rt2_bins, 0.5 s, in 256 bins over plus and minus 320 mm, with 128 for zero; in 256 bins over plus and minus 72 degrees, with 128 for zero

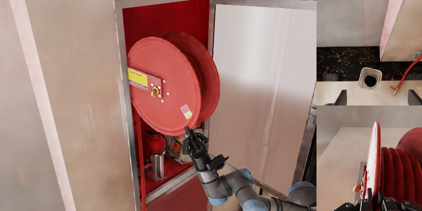R 350 -178 1513, 50 5 87, -1 -100 7, 11. L 366 344 1039, 45 -1 -89, -2 -100 0, 87. Camera -286 477 2069, 70 -56 -44, -64 -77 -4

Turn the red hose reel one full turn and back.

0 127 129 132 128 128 128 181 128 128 128 128 128 128 0
